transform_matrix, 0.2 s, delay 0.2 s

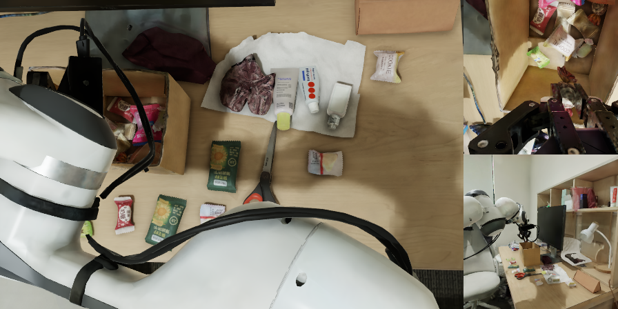R 699 474 189, 26 17 -95, -96 17 -23, 20. Camera 469 132 868, 19 12 -97, -14 -98 -15
matrix: -0.120 -0.959 0.257 0.699 -0.970 0.168 0.174 0.474 -0.210 -0.229 -0.951 0.189; gripper: 0.020

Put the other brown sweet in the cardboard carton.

matrix: -0.121 -0.959 0.257 0.699 -0.970 0.169 0.175 0.474 -0.211 -0.228 -0.951 0.189; gripper: 0.061
